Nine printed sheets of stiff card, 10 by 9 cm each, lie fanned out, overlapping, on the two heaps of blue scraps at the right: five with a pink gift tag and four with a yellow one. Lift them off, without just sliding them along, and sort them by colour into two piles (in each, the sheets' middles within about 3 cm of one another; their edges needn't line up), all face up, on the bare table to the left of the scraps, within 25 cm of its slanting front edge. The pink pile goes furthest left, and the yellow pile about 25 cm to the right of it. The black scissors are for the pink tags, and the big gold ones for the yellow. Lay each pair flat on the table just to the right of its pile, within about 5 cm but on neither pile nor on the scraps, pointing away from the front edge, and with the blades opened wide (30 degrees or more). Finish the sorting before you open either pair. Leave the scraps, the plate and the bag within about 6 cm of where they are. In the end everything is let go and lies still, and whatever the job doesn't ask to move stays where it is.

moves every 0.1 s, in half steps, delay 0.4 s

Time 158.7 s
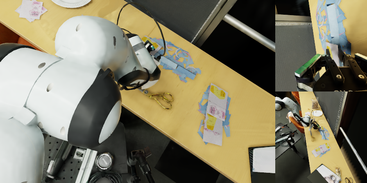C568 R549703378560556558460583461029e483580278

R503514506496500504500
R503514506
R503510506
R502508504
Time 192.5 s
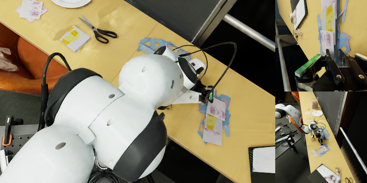C568 R612704321577558474444581517029e504590270

R513506512501492499500
R512506511501492499500
R513506510501492499500
R513506507500494497500
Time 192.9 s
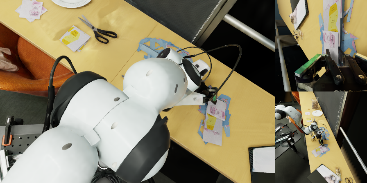C568 R616705320577558474444581518029e506591270

R510506504
R506500503501498499471
R503494503501500499471
R504468501501500499472
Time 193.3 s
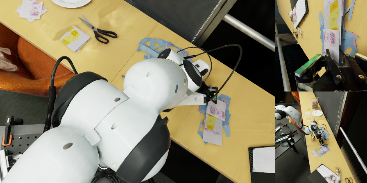C568 R617705321578558476444581516029e506592270

R508446500501502499488
R503428497501502501495
R493420496
R484410493
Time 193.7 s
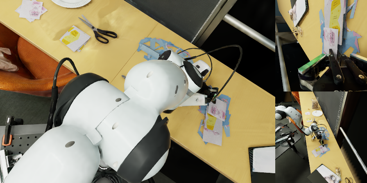C568 R618705322578558477445582516009e506593270

R478400488500504506500
R474424481500504508498
R468452476500506508498
R468478473499506510498
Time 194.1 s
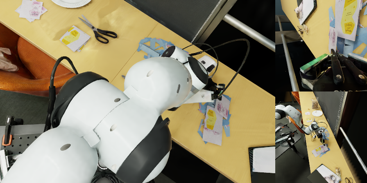C568 R622695324581555478447583515002e506589269

R467494474499506510498
R468498478500506508498
R471494481500506508498
R475492482500506506498
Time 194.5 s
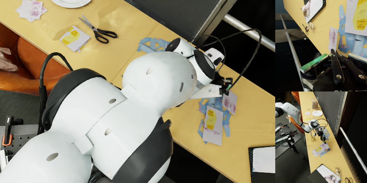C568 R623686324581555479447584515002e505584267

R483490484499504504498
R488494486
R495500490
R498504496
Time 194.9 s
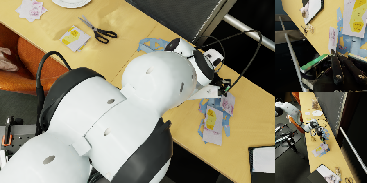C568 R621686323580557478446582516002e504582267

R503504500
R506504503
R506502505
R506502505
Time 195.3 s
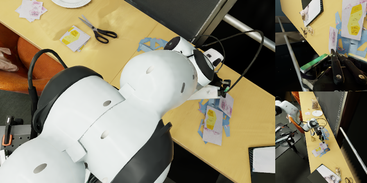C568 R618685321578558477444581516002e503579265

R506502505
R506502505
R506502505
R506502505
R506502505
R504504504
R503506503
R503506503
R501504501
hold
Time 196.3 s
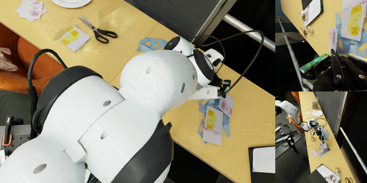C568 R618684321578558477445582516002e503579265

hold
hold
hold
R473498511500496500498
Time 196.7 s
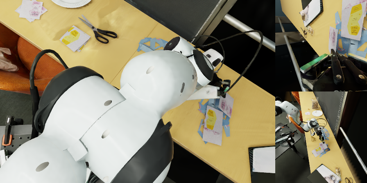C568 R619685321578558477445582516002e503580266

R446500523501490499498
R422500534501486499498
R405498537503482497498
R396492534503480497498
R396484526503482497498
R396480523503480497498
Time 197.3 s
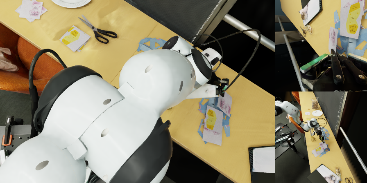C568 R615687325579558479444582514002e502579267

R395480522504480498498
R397482519504480498498
R396484520504480498498
R395486522504480498498
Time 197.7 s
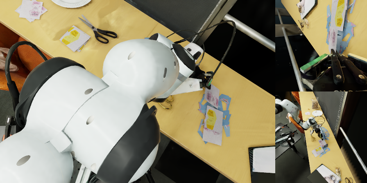C568 R602688332581556485444583509002e496577269

R397486522506480500498
R395486522506480500498
R395484522504480498498
R399484520504482498498
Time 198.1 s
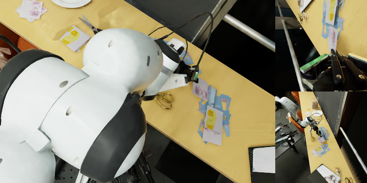C568 R591688337583555492445583505002e491573270

R399482520504482498498
R399482520503482497498
R400482519504482496498
R400480519504482496498
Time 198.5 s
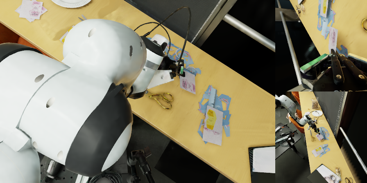C568 R576689345583555501445583500002e485570271

R400480519504480496498
R401480517504480496498
R401480517504480496498
R401480517506482497498
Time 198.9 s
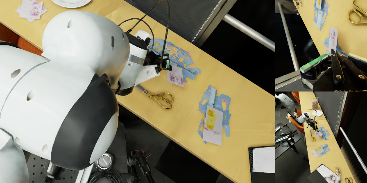C568 R564689350583555507445584496002e480568271

R404480517506482497498
R404480520504482496498
R404480520504480496498
R406482518504480496498
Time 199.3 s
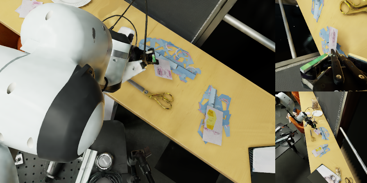C568 R549689357583554516447584491002e475566272

R404482520506480497498
R404482520506480497498
R407480520506480497498
R407480520506480497498
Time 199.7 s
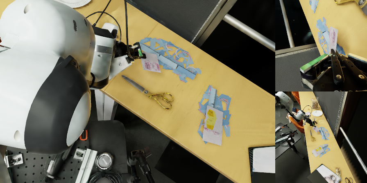C568 R537689362582553522449585487002e471566273

R404482520506480497498
R409482518506480497498
R407484520504480496498
R407484523504480496498
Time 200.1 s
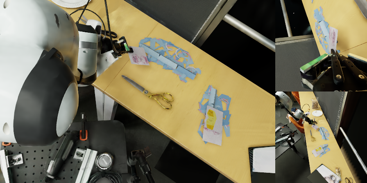C568 R522690369580552530451586483002e466566274

R410486523506480497498
R409488527506480497498
R409490530506480497498
R412490532506480497498
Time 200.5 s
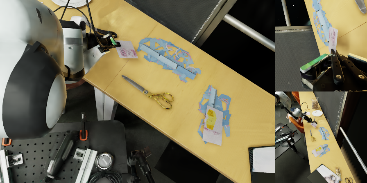C568 R509689374578551537454586479002e462566274

R411492537504480496498
R409496538504478496498
R411500540504478496498
R411504542503478494498
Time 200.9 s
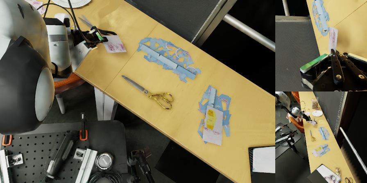C568 R495689378575550544456586476002e458566274

R409506544503478494498
R411506545503478494498
R411504545501478496498
R409504547501478496498
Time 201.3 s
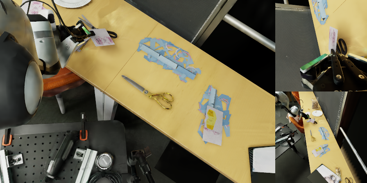C568 R482688383571549551458587474002e454567275

R411504545503478494498
R408504545503478494498
R408504545503478494498
R409504544503478494498
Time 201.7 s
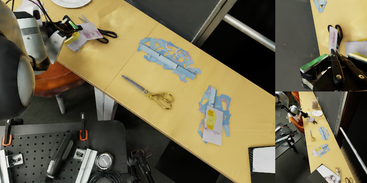C568 R469688389567548557462587470002e450570277

R408504545503478494498
R407504547503478494498
R408504545503478494498
R407506547503478494498
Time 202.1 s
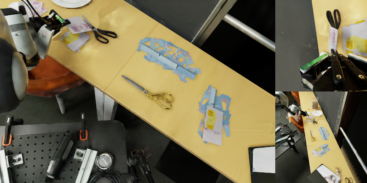C568 R458688395563548562465588468002e447572278

R405506548503476494498
R407506547503476494498
R404506547504476496498
R402508548503476497498
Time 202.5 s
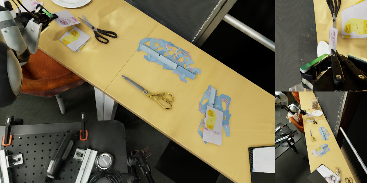C568 R445689400558547567469588465002e443576280

R402508548503476497498
R400510548501476499498
R398514550501474499498
R400516548501472499498
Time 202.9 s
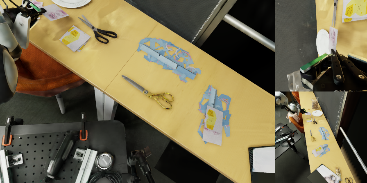C568 R432689406553545572474589464002e439581282

R405528545503478497498
R412538544501484499498
R421554538501488499498
R429566535501490499498
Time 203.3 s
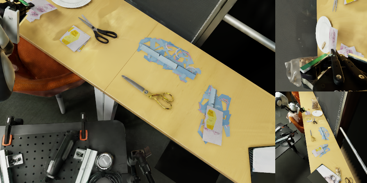C568 R418689413546544577478590462002e435588283

R450562527500492500498
R467552518
R479532513
R483516509
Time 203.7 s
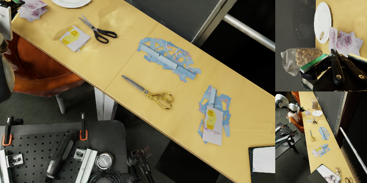C568 R407695417542543580481590461002e432597285

R483504506501496501527
R482498505501496501527
R482500502500494500527
R482502499500494500513
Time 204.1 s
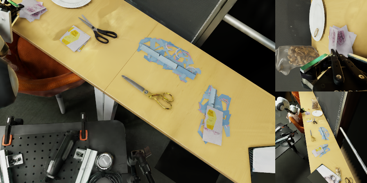C568 R406702419542543580481590461002e430606286

R482504499
R484504499
R489502500
R493500502
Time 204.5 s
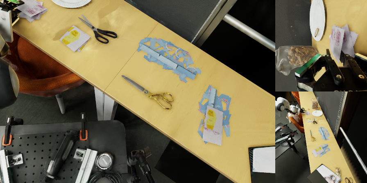C568 R405701420542543580481590461029e430606286

R497498503
hold
hold
hold
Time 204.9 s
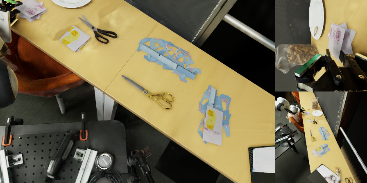C568 R403702419541543580482590461029e430607286

R497500489
R491498475
R485498461
R481496450
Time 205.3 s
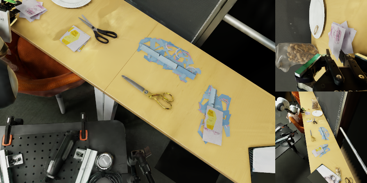C568 R403702419540543581483590461029e430607286

R483474445
R488448445
R497420451
R503404453503506500500
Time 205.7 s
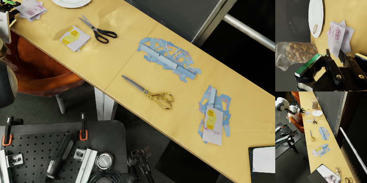C568 R401704417539544581483590460029e429606286

R510422457501506499500
R516448460500508500500
R520474464500508500500
R520488467500508500500
